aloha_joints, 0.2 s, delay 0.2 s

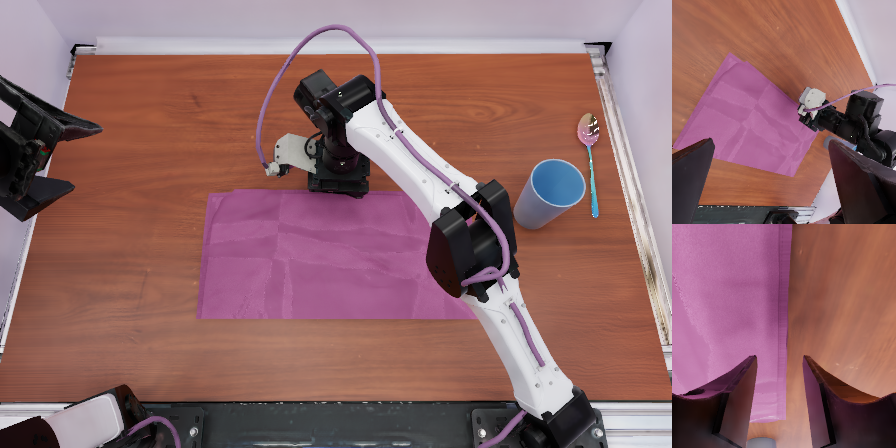R joints 36 148 141 -78 -2 -54, 413 -31 46, 2 8 -100, 100 0 2, 36. L joints 21 77 91 -65 26 -37, 316 328 313, 67 -20 -71, 50 -58 64, 87. Camera 1 2 851, 38 0 -92, 0 -100 0
[0.367, 1.347, 1.581, -1.138, 0.459, -0.638, 0.99, 0.626, 2.586, 2.453, -1.358, -0.036, -0.947, 0.41]

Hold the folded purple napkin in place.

[0.367, 1.347, 1.581, -1.138, 0.459, -0.638, 0.99, 0.623, 2.573, 2.438, -1.340, -0.047, -0.951, 0.41]
